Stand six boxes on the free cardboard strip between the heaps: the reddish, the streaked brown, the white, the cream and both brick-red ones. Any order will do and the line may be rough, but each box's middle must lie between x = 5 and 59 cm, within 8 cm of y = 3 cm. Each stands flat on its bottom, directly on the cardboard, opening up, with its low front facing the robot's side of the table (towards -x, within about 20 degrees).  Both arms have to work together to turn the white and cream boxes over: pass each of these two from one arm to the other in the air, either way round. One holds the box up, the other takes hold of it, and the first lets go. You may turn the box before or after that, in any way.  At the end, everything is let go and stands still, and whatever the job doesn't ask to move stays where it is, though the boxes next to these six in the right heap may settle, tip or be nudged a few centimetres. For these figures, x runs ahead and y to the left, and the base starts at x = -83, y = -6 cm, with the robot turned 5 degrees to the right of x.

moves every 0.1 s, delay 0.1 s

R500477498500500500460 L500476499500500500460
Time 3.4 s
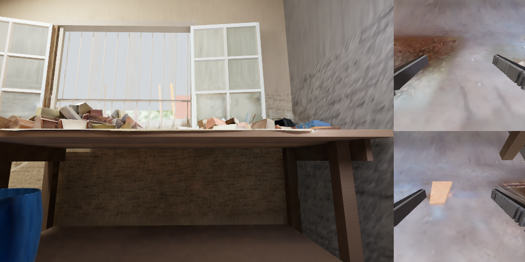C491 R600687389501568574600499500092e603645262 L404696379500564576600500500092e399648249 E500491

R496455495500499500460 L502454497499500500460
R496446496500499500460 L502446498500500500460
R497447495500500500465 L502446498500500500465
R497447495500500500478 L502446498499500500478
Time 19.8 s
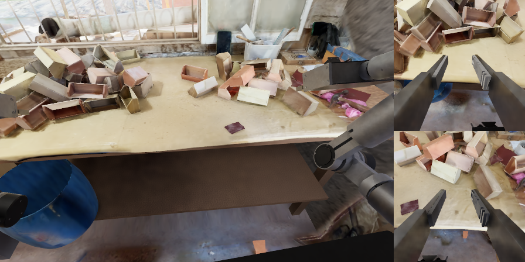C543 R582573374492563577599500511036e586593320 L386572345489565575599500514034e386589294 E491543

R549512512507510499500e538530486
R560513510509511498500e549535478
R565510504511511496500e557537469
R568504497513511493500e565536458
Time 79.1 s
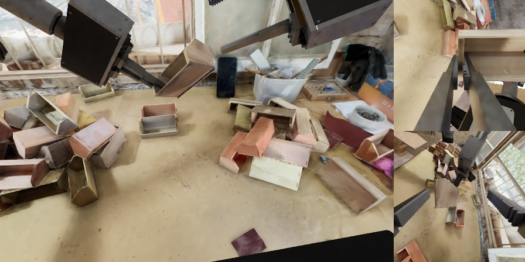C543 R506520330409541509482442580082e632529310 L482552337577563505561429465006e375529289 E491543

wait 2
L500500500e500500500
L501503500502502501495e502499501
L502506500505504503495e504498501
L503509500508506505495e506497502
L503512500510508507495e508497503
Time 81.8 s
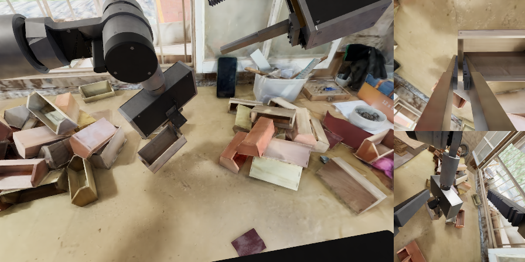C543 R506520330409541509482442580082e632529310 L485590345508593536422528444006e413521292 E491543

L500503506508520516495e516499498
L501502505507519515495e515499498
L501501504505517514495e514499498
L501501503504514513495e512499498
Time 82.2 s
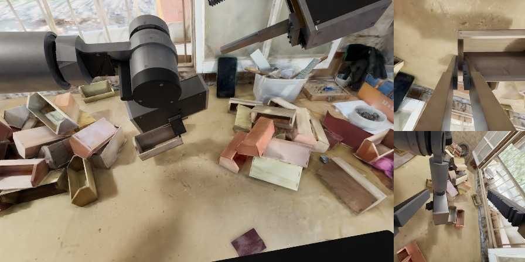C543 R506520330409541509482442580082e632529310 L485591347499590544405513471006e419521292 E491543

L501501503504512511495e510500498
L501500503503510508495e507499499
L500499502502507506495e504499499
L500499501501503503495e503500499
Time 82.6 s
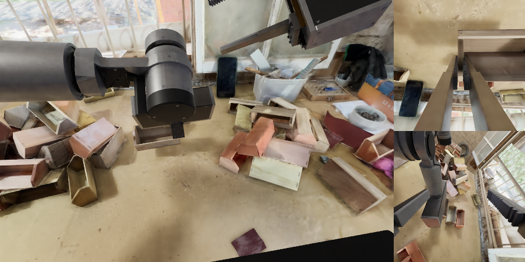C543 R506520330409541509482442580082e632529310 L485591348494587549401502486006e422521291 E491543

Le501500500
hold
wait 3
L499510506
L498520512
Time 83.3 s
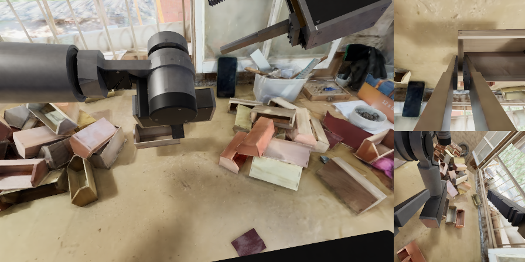C543 R506520330409541509482442580082e632529310 L485593349494587549401501486006e423522291 E491543

L498524514
L498524515501500501495
L499517508
L500511501
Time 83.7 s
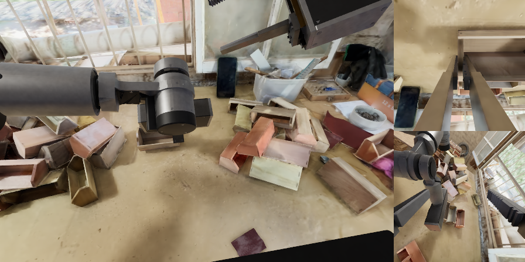C543 R506520330409541509482442580082e632529310 L483602355492586550401499486006e424527293 E491543

L500504500500500499521
L500501500500500499521
L500500500500500500514
hold
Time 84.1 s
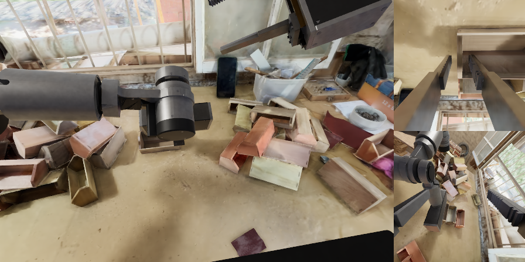C543 R506520330409541509482442580082e632529310 L484603354493586550401500487026e424528294 E491543

hold
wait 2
L500493497
L501487493
L502475487
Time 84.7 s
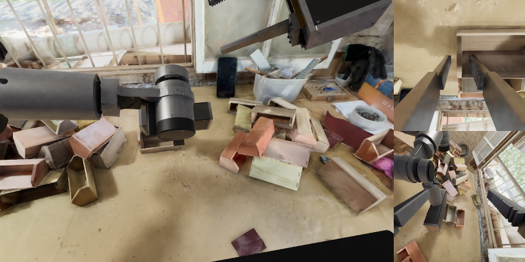C543 R506520330409541509482442580082e632529310 L484601353493586550401500487026e423526293 E491543

L503467481
L493462487500500500508
L482461495500500500508
L488478499
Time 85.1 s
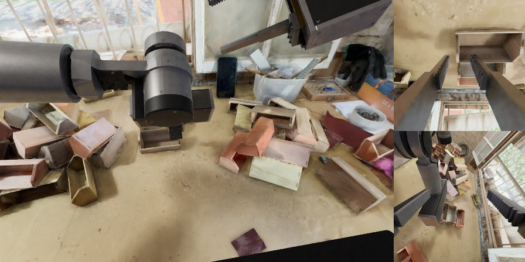C543 R506520330409541509482442580082e632529310 L481586348493586550401500487033e421520290 E491543

L497493500
hold
hold
R503508501502500497500e502498498
R510528504507501491500e508494493
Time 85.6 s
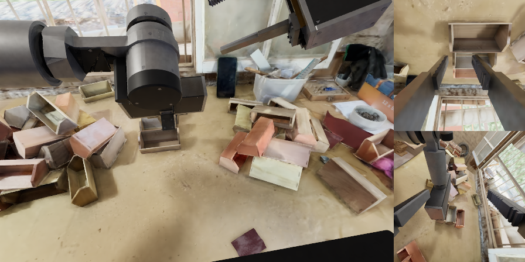C543 R507522331410542509481442580082e633529309 L480584348493586550401500486033e419517290 E491543

R521552507514501483500e515491486
R534569509518499477500e519489480
R547577510518498474500e523489476
R558579509518497472500e524490473
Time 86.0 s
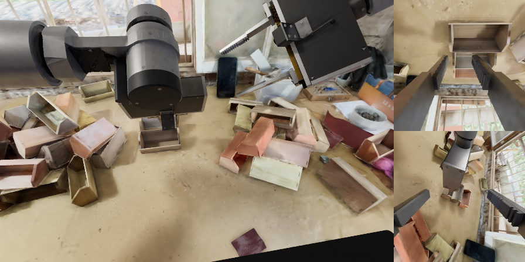C543 R520550334427565522460434564082e640526302 L480584348493586550401500486033e419517290 E491543

R563573506515496473500e523492472
R560562502511496476500e520495475
R548546498508496482500e515497480
R530526498505497489500e509498487
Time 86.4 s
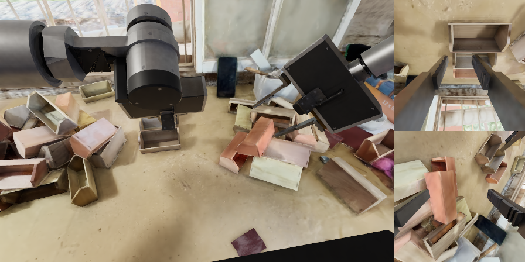C543 R546578335453583531433444549082e648523292 L480584348493586550401500486033e419517290 E491543

R512509499502499496500e503499495
hold
hold
hold
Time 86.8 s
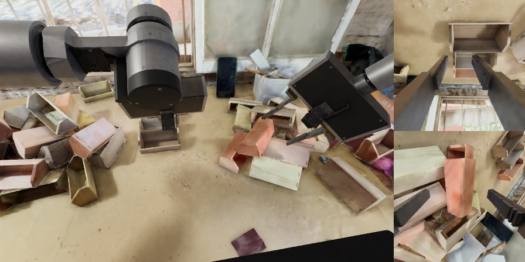C543 R548580335455583532432445548082e649523290 L480584348493586550401500486033e419517290 E491543

hold
R497504502499500499500
R494509505
R493511505
R494512505499500499500
R495509504
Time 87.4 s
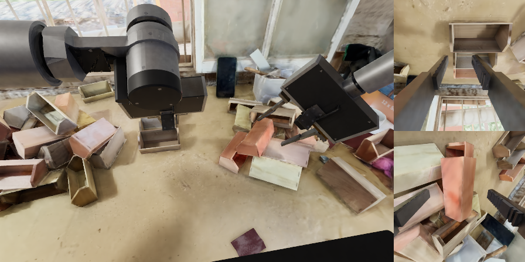C543 R545584337456584531431446548082e647523293 L480584348493586550401500486033e419517290 E491543

R494509503
R494511504
R494512505499500500500
R494512504
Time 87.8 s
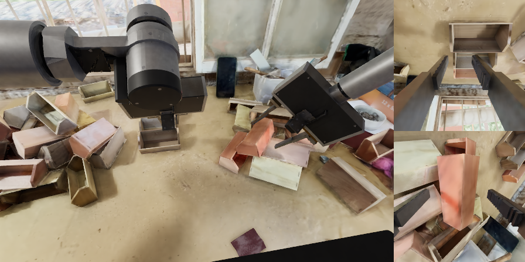C543 R542588339456584530431446548082e644524296 L480584348493586550401500486033e419517290 E491543

R496507502
R496507502
R495510504
R494512504
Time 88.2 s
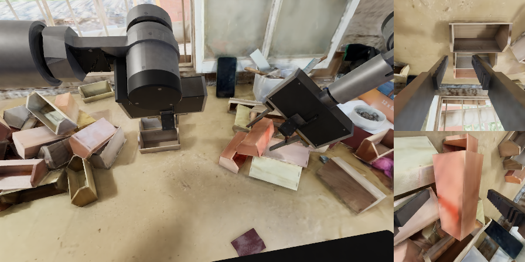C543 R540593340456584530431447548082e642524298 L480584348493586550401500486033e419517290 E491543

R495509502
R498504501500500499460
R500500500500500500460
R500499500500500500460
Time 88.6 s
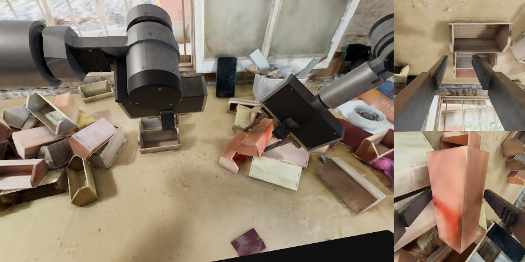C543 R539594341456585530431447548062e641525300 L480584348493586550401500486033e419517290 E491543

R500500500500500500460
R500500500500500500460
R500499500499500500460
R500494499 L499497499497498498500
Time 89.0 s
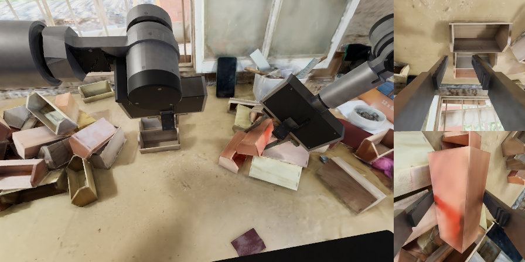C543 R539594341456585530431447549062e641524300 L480584348493587549401501486033e418517290 E491543

R500490497 L498494497495497495500
R501483495 L496490494491495492500
R501477494 L494487493488493490500
R488477494504499504490 L493483491488493489500
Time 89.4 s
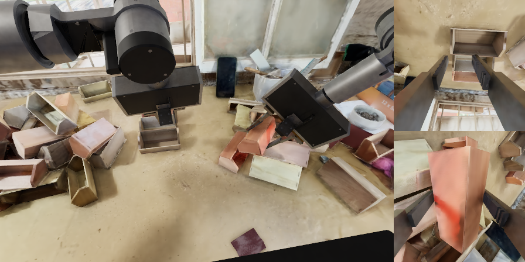C543 R540588339456585529430448549062e641523299 L479581346499592539403508479033e415517290 E491543

R476479495507498507490 L493481490487493488500
R473480495507497508490 L493480490487492488500
R473480496507497508490 L492481489487492489500
R473480496507497508490 L492480489488493489500
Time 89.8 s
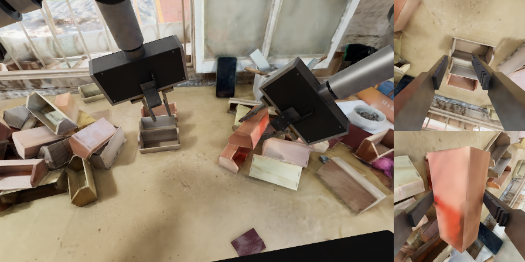C543 R529580337446576536436436541062e640521298 L476573341512597521408519466033e410517291 E491543

R473479496507497508490 L493480490488493489500
R473480495507498509490 L493480490487493489500
R472480495508497509490 L493480490487493489500
R472479495508497508490 L493480490487493489500
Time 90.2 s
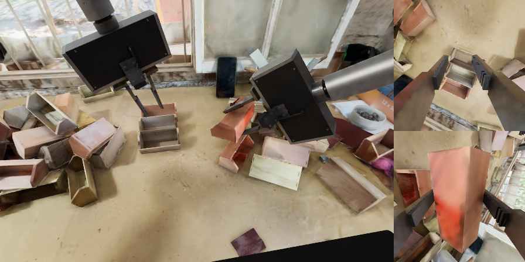C543 R516571335435563542444422530062e637518299 L472563336528596503417526451033e406518291 E491543

R474480496507498508490 L493481490488493489500
R474480496507497508490 L492481490488493489500
R473480495507497508490 L492480490487493489500
R473481495507497508490 L493480490488493489500
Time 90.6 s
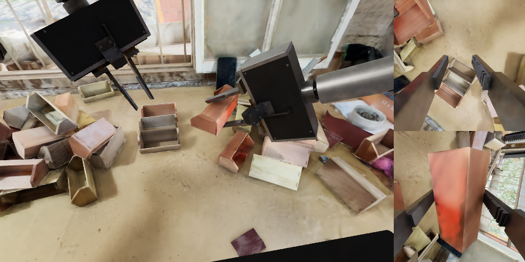C543 R506563333427551545452414521062e633516301 L469556333542590490426528439033e402519291 E491543

R472480495508497508490 L493479490488493489500
R472480495508497508490 L492479491487493489500
R473480495508497508490 L493480490487493489500
R473480495507497508490 L492480490487493489500
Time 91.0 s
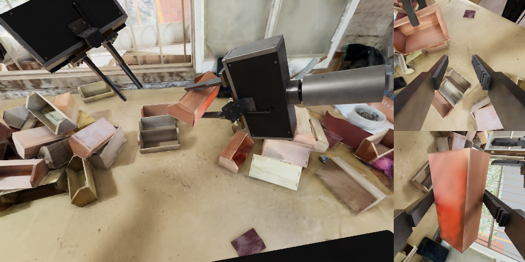C543 R494554331420536547463407508062e626514304 L467547328558579479438526426033e396521292 E491543

R472480494507497508490 L492479490487492488500
R473480495507498508490 L492479491488492488500
R473480495508498508490 L492479491488493489500
R477484496506498506490 L493483492490495491500
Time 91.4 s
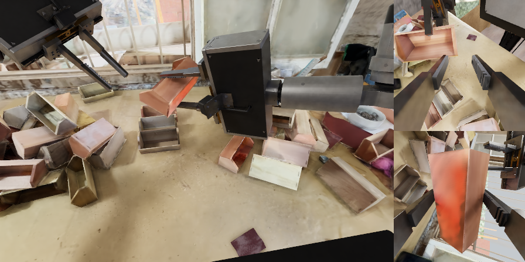C543 R483545329414521548475403497062e618516310 L463538324572564473451520415033e386525291 E491543

R482488496504498505490 L495487494492496493500
R491493498503499503490 L497493497495497496500
R498499500 L499498500
hold
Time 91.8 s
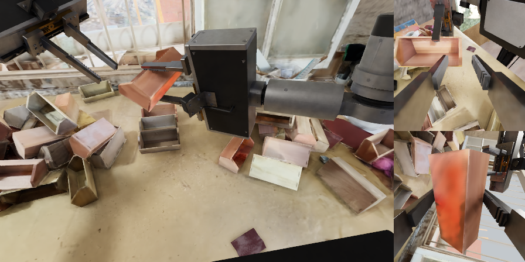C543 R478542328413515546479403492062e613518313 L462535323577557471455517412033e381528291 E491543

hold
hold
L509506497
L516511495
L511508497
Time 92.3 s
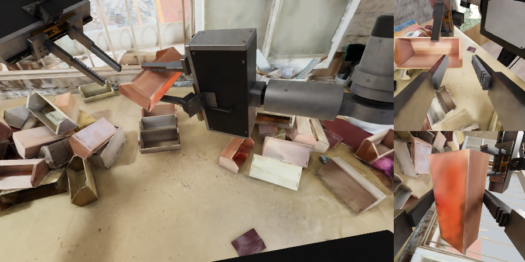C543 R478542328413515546479403492062e613518313 L466538321577557471455517412033e380529291 E491543

L509507497
L511508496501500500500
L510507497
L506504498e501509504
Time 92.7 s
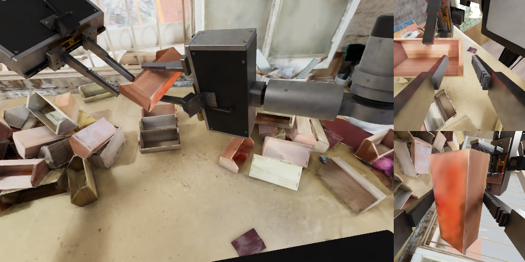C543 R478543328413515546479403492062e613518313 L470541320577557472455517412033e379532292 E491543

L505503498e502509504
L506504498
L505504499
L504502499
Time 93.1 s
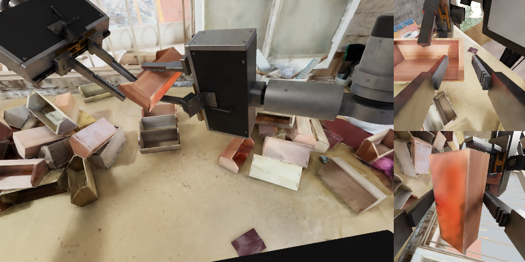C543 R478543328413515546479403492062e613518313 L471542319577557472455518412033e379534293 E491543

L504502499
L504502499
L503503499
L502502499
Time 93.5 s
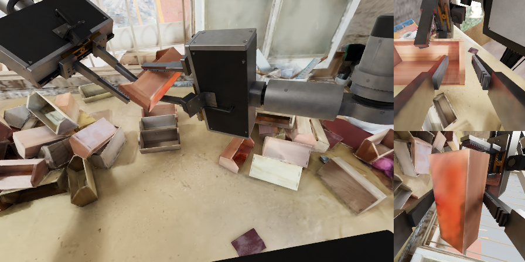C543 R478543328413515546479403492062e613518313 L473543319577557472455518412033e379535293 E491543

L501500500500500500466
L500499500500500500466
L500500500500500500476
L500500500500500500490
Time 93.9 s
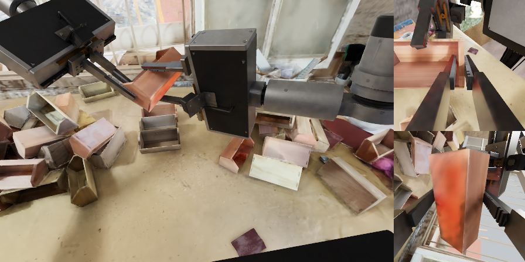C543 R478543328413515547479402492062e613518313 L473543319577557472455517412006e379535293 E491543

L500499500500500500495
L500499500500500499495
L500500500500500500495
hold
hold
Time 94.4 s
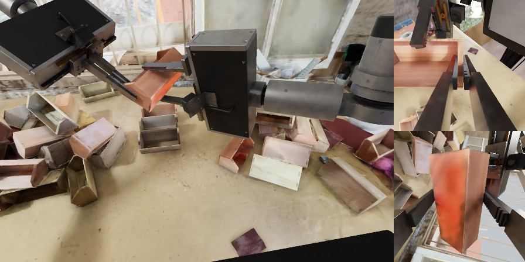C543 R478543328413515547479403492062e613518313 L473544319577557472455517412006e379535293 E491543

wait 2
R500499500500500500521
R500499500500500500521
R500499500500500500517
hold
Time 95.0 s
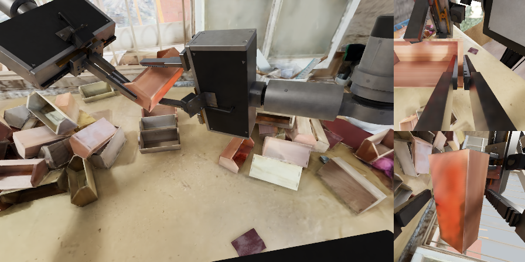C543 R478543328413515547479403492082e613518313 L473544319577557472455517412006e379535293 E491543

hold
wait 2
R505499497
R510498494
R512497493
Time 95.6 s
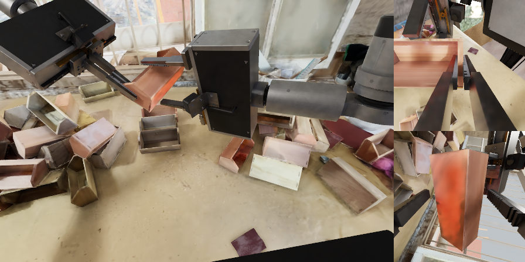C543 R481542327413515546479403492082e615518312 L473544319577557472455517412006e379535293 E491543

R513497494
R509498497
R508498496
R511497494
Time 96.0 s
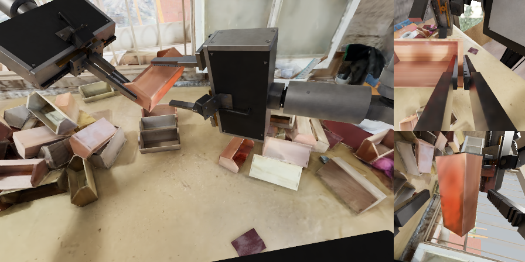C543 R485542325413515546479403492082e620517310 L473544319577557472455517412006e379535293 E491543

R512497494
R512497494
R511497495
R508498497
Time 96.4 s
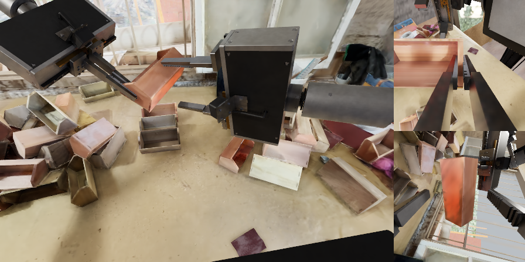C543 R489541323413515547479403492082e624515307 L473544319577557472455517412006e379535293 E491543

R508479496500500500460
R511460494500500500460
R508470497500500501463
R502491499500500500476e505493491
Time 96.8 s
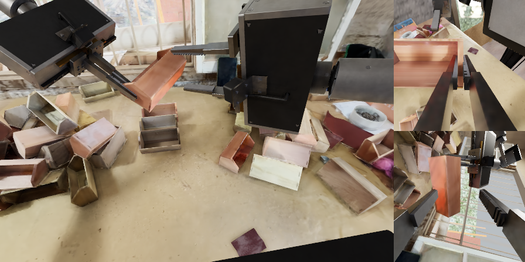C543 R493529320413514547480402492046e629512301 L473544319577557472455517412006e379535293 E491543

R500500500500500500489e500495496
R500499499500500500495
hold
hold
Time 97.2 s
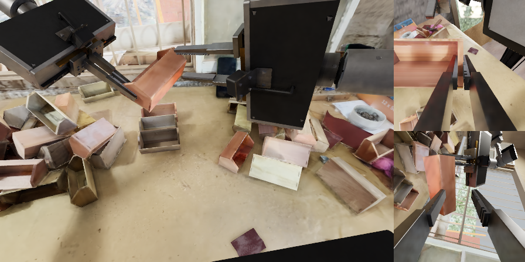C543 R493530320413515546479403492036e630510299 L473544319577557472455517412006e379535293 E491543

hold
hold
L502508501503501502495e502499500
L504531502511505510495e506494501
L503557504521510520495e513488501
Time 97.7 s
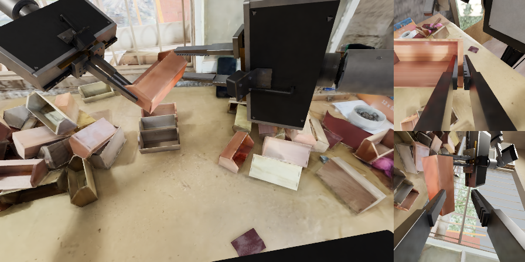C543 R493530320413515546479403492036e630510299 L474549319573563474451521415006e381534293 E491543

L497575507529516528495e517484501
L487581512533522532495e520481500
L476577517533528534495e521481499
L469563519529530533495e521483499
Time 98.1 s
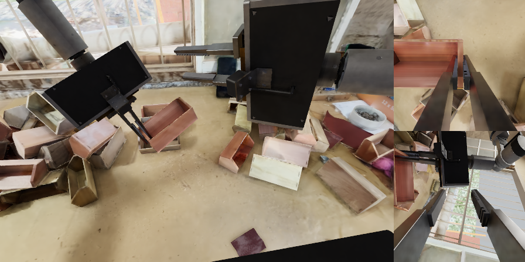C543 R493530320413515546479403492036e630510299 L467586325525597499413522455006e388527293 E491543

L468548518524529530495e519484498
L474531514516524523495e514488498
L483517509510515515495e509492498
L494505504504505505495e503497499
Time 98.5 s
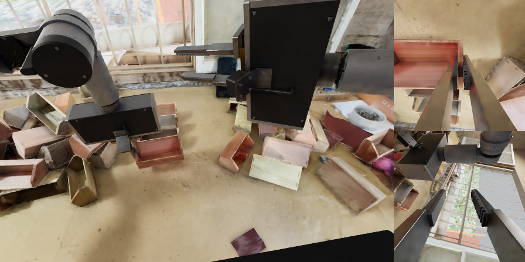C543 R493530320413515546479403492036e630510299 L458599330498599517401501485006e394523292 E491543

hold
hold
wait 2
L500507505499500500495
L499514511498500500495
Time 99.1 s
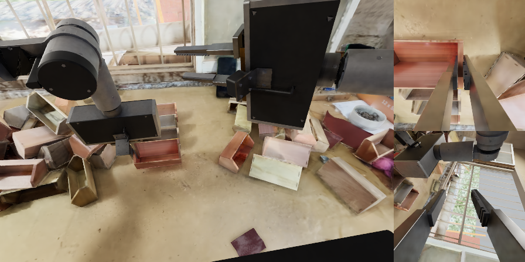C543 R493530320413515546479403492036e630510299 L458600332498598517401501486006e394523293 E491543

L499513507
L500509502
L500504500500500500520
L500501500500500500520
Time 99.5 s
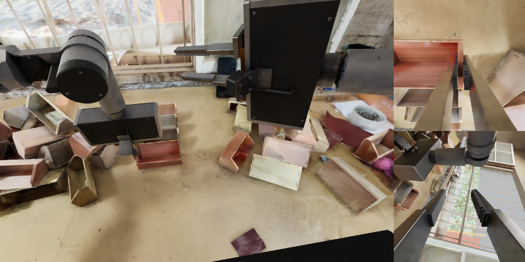C543 R493530320413515546479403492036e630510299 L458604333498599517401501486012e395525294 E491543

L500500500500500500514
hold
hold
hold
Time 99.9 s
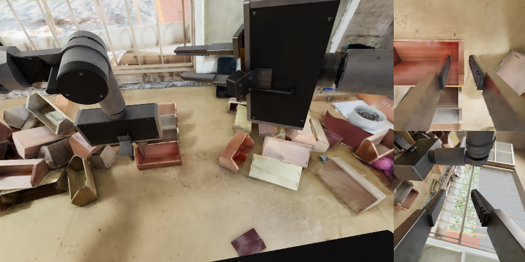C543 R493530320413515546479403492036e630510299 L458604333498599517401501486025e395525293 E491543

hold
L500493499
L500486498
L501472495
L502462493
L492459495500500500508
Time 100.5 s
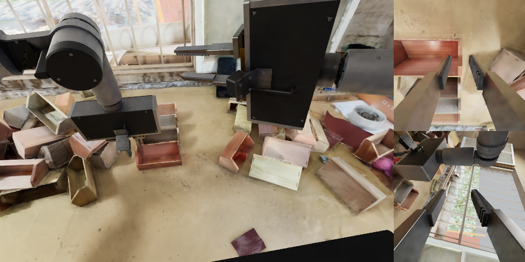C543 R493530320413515546479403492036e630510299 L458594331498599517401500486025e395521291 E491543

L482462497500500500508
L487477499
L497493500
hold
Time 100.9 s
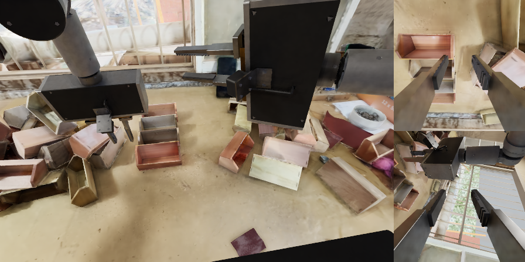C543 R493530320413515546479403492036e629510299 L453583331498599517401501486033e393516289 E491543

hold
R501503504497501500500e499500501
R503513515489506500500e496500503
R507526527478512500500e492500507
R512540534469517500500e488501509
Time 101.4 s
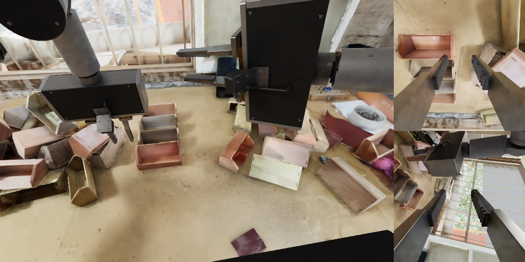C543 R494536326417523551480403510036e628510300 L453583331498599517401501486033e393516289 E491543

R517553536463523499500e485502512
R523564531459527498500e482503514
R528570521456530498500e482504514
R533572509456532496500e481505513
